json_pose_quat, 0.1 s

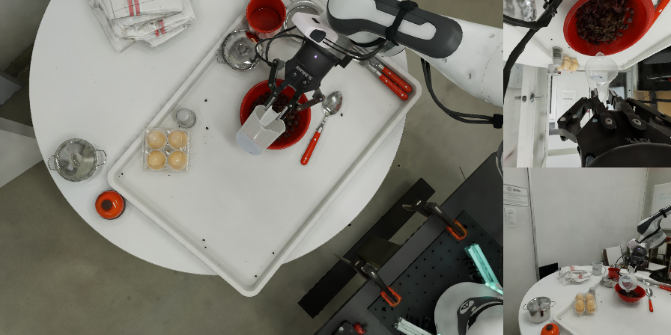R 591 -25 182, -7 92 -40, -100 -7 0, 24. Camera 511 130 1393, 3 -3 -100, -72 -69 0
{"arm": {"position": [0.591, -0.025, 0.182], "rotation": [0.373, -0.612, 0.569, 0.403], "gripper": 0.024}}

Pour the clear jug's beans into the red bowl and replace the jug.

{"arm": {"position": [0.593, -0.030, 0.179], "rotation": [0.377, -0.606, 0.571, 0.405], "gripper": 0.000}}
